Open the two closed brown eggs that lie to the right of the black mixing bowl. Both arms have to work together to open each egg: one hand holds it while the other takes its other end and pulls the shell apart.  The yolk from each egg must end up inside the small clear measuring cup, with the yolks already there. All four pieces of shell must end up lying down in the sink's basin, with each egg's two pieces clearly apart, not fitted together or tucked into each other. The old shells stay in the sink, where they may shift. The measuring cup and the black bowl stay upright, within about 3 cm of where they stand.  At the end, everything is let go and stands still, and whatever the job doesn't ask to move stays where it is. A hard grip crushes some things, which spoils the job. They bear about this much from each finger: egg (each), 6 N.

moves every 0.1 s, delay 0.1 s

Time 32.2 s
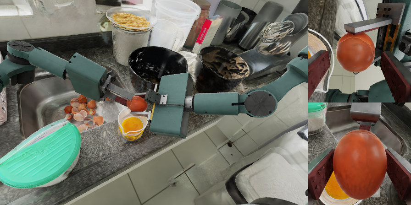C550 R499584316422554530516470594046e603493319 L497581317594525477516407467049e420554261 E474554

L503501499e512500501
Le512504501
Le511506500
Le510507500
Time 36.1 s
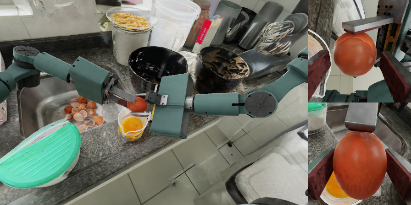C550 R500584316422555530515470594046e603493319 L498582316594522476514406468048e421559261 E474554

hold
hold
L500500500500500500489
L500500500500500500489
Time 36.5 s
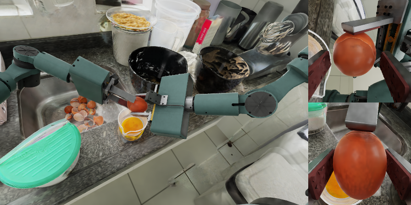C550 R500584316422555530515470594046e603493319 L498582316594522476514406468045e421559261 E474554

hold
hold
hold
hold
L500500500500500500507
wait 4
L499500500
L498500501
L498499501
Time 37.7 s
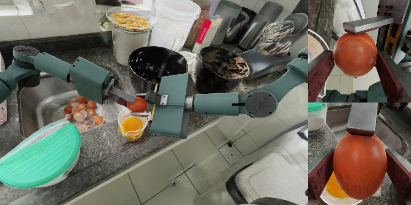C550 R500584316422555530515470594046e603493319 L498582316594522476514406468040e421559261 E474554

L497499501
L497500501
L497500501
L498500500e502494501
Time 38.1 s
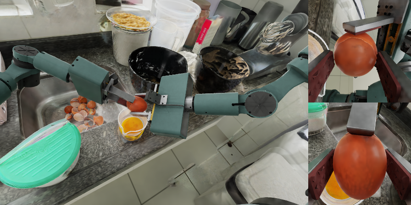C550 R499584316422554530515470594046e603493319 L498582316594522475514406468040e422559261 E474554

L498500500e502494501
L497499501
L496499502
L495499502
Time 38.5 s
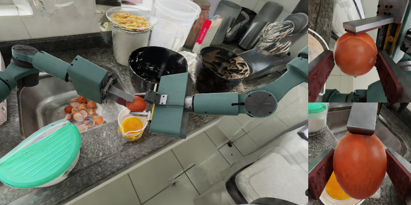C550 R499583316421554530515469594046e602493319 L497581316594522475514406468040e422558261 E474554

L493499502
L492499502
L494499502
L496499502
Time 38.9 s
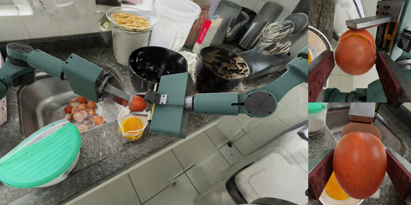C550 R499583316422554530515469594046e602493319 L494581316594522476514406468040e422558261 E474554

L497500501
hold
hold
hold
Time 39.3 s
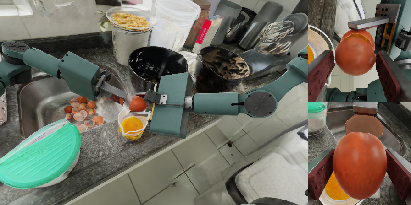C550 R499583316422554530515469594046e602493319 L493580317595522476514406468040e422558261 E474554

hold
R500503500499494497500 L494499502
R500506500498488495500 L488498503
R500508501498482493500 L479501506501500505500
R500510502498478491500 L473504509502499509500
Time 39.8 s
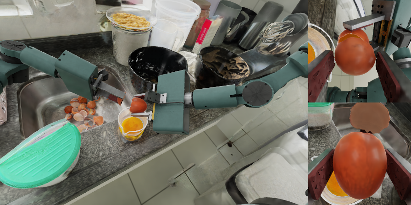C550 R499586316422559519501470596046e608495320 L490580317594524476516407468040e422557261 E474554

R501512503497476490500 L467509512503499515500
R501513502497474490500 L463515513504499521500
R501514502497474490500 L461518514505498525500
R501514501496474490500 L460521515505498527500
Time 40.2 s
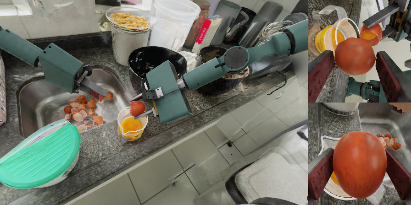C550 R500591316430571489462476589046e614504326 L476586322586548481539415464040e419552262 E474554

R501513500497476490500 L458524513505498528500
R500513500497478491500 L456525511505498528500
R500513499498481491500 L454527508506498528500
R500513499500483491500 L453529505506498529500
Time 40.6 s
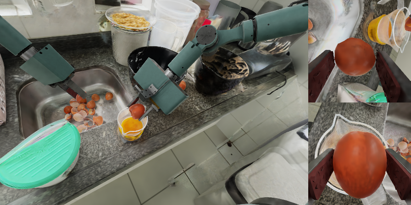C550 R501597317450579465430487571046e604510333 L457595327560579489571441461040e418548262 E474554

R500510499504488491500 L448539501505498529500e577431488
R500508500507492490500 L448536500506499528500e604412485
R501505500511495488500 L444543501506498529500e615409485
R501503501515498487500 L437552501506496531500e620408485
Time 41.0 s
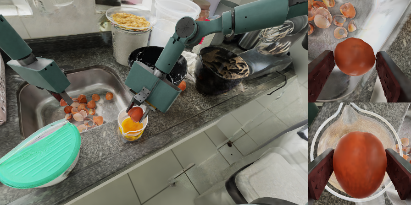C550 R500600316465586462419494558046e592509333 L444605328534594495584467457040e415559261 E474554

R500501501517499487500 L442565500504497527500e613409488
R500501501517499487500 L450576498501498523500e602410492
R501501501516499489500 L464589495498500517500e583416498
R501501501514499490500 L479598492496504512500e561428505
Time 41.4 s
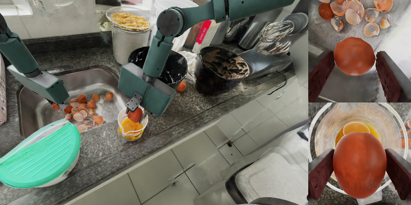C550 R501602317486598485417496556046e575496319 L432619331508600504590494456040e428568258 E474554

R500500501511500492500 L492597491495506508500e542440510
R500500501508500494500 L503592493495508505500e526456513
R501500500504500497500 L509575497498509503500e520468514
L512559504501508501500e520479513
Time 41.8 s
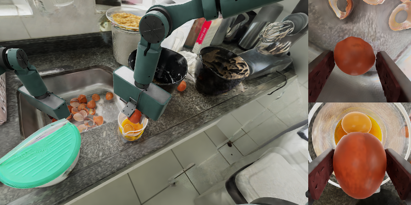C550 R501602317496600499417497555046e566491310 L426641329501600499590499457040e432567257 E474554

L514543507502507501500e525485512
L515531508502506500500e530490510
L513518508502504500500e537490508
L506505505e544488506
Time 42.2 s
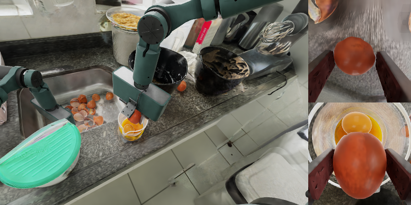C550 R501602317497600500417497555046e565490309 L428657329499600500587501451040e425567259 E474554

L500499503e548488505
Le549489504
Le549489504
R499493500 L500500500500500500517
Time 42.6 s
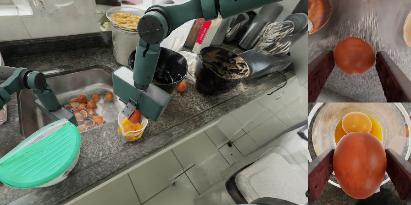C550 R501602317497600500417497555046e565490309 L430657330499600502587501450040e424567259 E474554

R500487500 L500500500500500500516
R497483504502498499500 L500500500500500500506
R493481508504497499500
R484486518510494498500 L500491500
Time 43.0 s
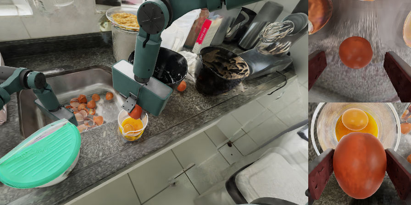C550 R501597319498600502416497554046e565488306 L430657330499600502587501450056e424565259 E474554

R476492526515491496500 L500481500
R469502533518489496500 L501467501501500499500e533451501
R465510538519489496500 L501456502502500498500e533453497
R467523534514493499500 L501449501504499496500
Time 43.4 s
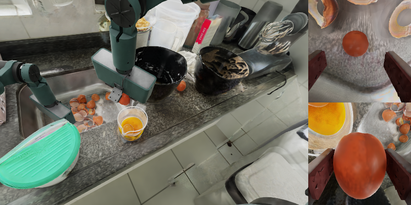C550 R489594330500597524410490542046e553490299 L430648330501600501587500450056e431553259 E474554

R469532529509497502500 L501444500504499495500
R475544525503502505500 L501437502506500494500
R477552520498505508500 L501436501507501492500
R479556517497506508500 L499435498509501493500e520458482
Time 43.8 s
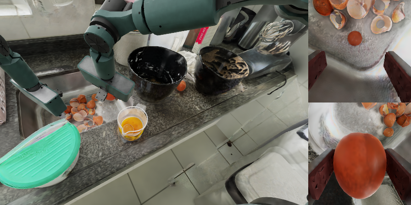C550 R477606342496593535409482537046e541501299 L430628329508599507586496450056e439534257 E474554

R478556516498506509500 L498435497510501494500e523463479
R479557513499505509500 L498436496511502495500
R480556513500504509500 L497436495513503496500
R482551511501503507500 L499437494514503495500
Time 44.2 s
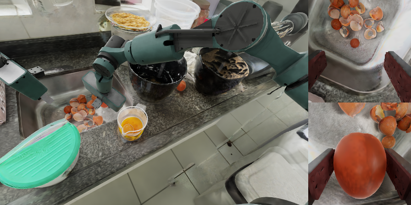C550 R468633350485593533417470546046e534521307 L429598327519596522584496446056e447515247 E474554

R485546510501502505500 L499438492514503494500
R489535507500501503500 L505442487514502490500
R493527506500501502500 L511446482514500486500
R496518505 L517451476515499481500
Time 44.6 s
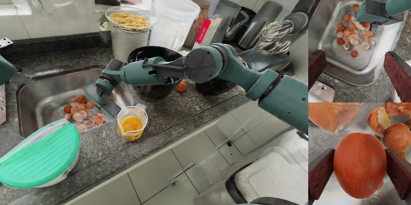C550 R462650355480592535420464549046e531538309 L431574322531586540581497442056e453502236 E474555

R498512503 L522454472515499477500
R499505501 L523459472514498477500
L521463474513498478500
L516472480510498484500e497481480
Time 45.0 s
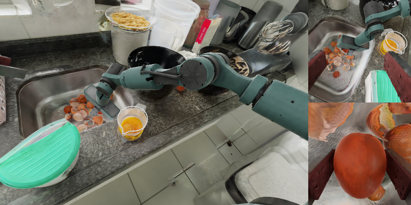C550 R461654356479591535421463549046e530543310 L439558312552565555580485441056e456494227 E474555

L511480486507499489500e494483483
L506488493504500494500
L501497498
hold
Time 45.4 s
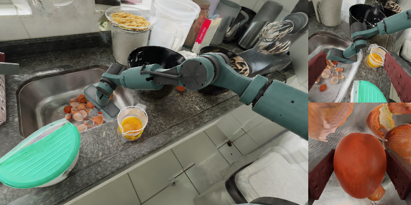C550 R461654356479591535421463549046e530543310 L444550305562549562577478440056e455488221 E474555

hold
hold
R500500501500500500517
R500500500500500500517
R500501500500500500506
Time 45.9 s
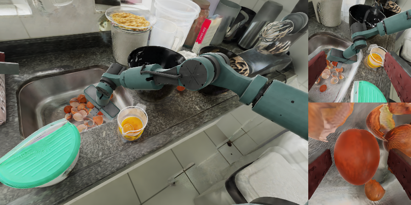C550 R461654356479591535421463549056e530543310 L444550305562549562577478440056e455488221 E474555

hold
hold
hold
hold
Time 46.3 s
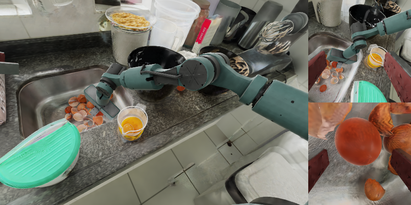C550 R461654356479591535421463549062e530542310 L444550305562549562577478440056e455488221 E474555

hold
R502490496
R504481492
R505470490
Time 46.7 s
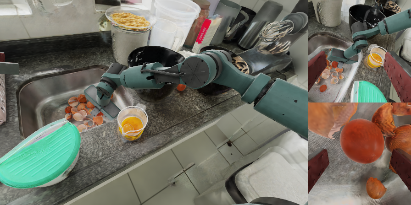C550 R462652355480591535420464549062e530539309 L444550305562549562577478440056e455488221 E474555

R506463488
R504454486500502501500
R503449484500504502500
R500445484500505503500
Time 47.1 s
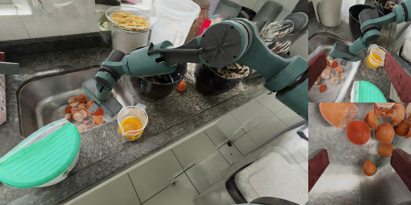C550 R464638350479591535421463550062e532524305 L444550305562549562577478440056e455488221 E474555

R499443484500506503500
R500443484499506503500
R501445483499506503500
R511453484497506503500
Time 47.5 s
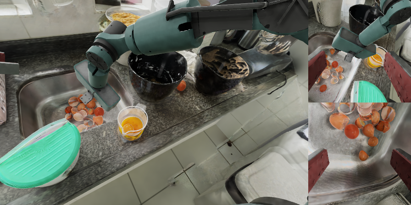C550 R464615342478591536427461556062e536506295 L444550306562549562577478440056e455488221 E474555

R522460485495506503500
R537471488493505502500
R547479487491504502500
R554484488489505503500
